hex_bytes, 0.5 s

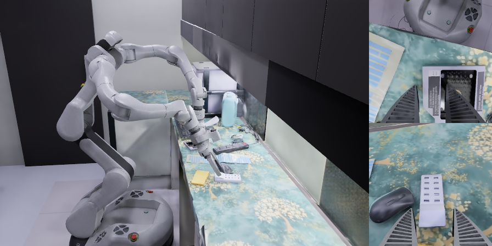R 174 796 1487, 50 86 -6, -11 0 -99, 76. L 78 831 1861, 0 100 0, -35 0 94, 55. Camera 854, 0 34 94, 100 0 0

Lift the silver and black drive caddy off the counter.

8158057E97FF8078045C2800800800800800800DA6
